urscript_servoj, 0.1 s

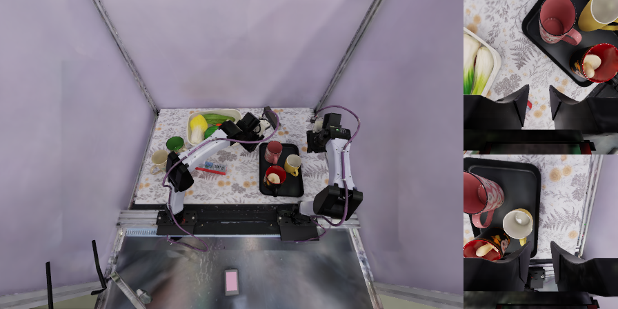R joints -13 78 78 -63 -3 -14, 286 -372 216, 47 -6 -88, 0 -100 7, 36. L joints -51 114 114 -53 1 1, 309 -75 220, 38 -48 -79, -79 -61 0, 36. Camera -181 11 972, 51 1 -86, 1 -100 -1
servoj([-0.2333, 1.3667, 1.3589, -1.0924, -0.0487, -0.2380]) # right
rq_move(149) # right
servoj([-0.8893, 1.9852, 1.9913, -0.9314, 0.0190, 0.0098]) # left
rq_move(149) # left

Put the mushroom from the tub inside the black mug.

servoj([-0.8918, 1.9941, 1.9944, -0.9298, 0.0193, 0.0034]) # left
rq_move(148) # left
